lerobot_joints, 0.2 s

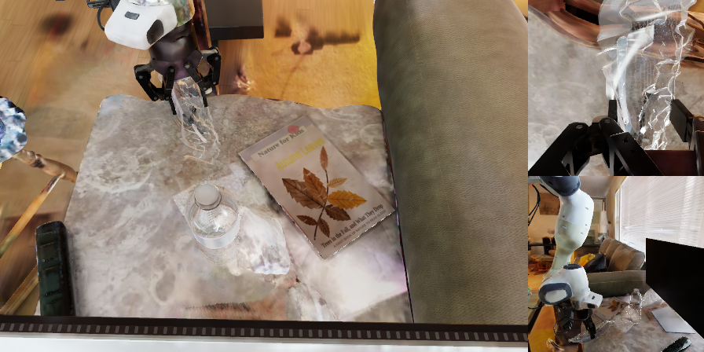R joints 4 52 -1 -148 -3 210 -10, 372 36 33, 16 4 -99, -29 96 -1, 53. Camera 806 152 575, -46 2 -89, 4 100 0
{"j1.pos": 3.5, "j2.pos": 51.8, "j3.pos": -0.5, "j4.pos": -147.8, "j5.pos": -3.2, "j6.pos": 209.8, "j7.pos": -10.4, "grip.pos": 61}

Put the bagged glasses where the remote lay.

{"j1.pos": 3.6, "j2.pos": 51.7, "j3.pos": -0.4, "j4.pos": -148.0, "j5.pos": -3.2, "j6.pos": 209.8, "j7.pos": -10.3, "grip.pos": 91}
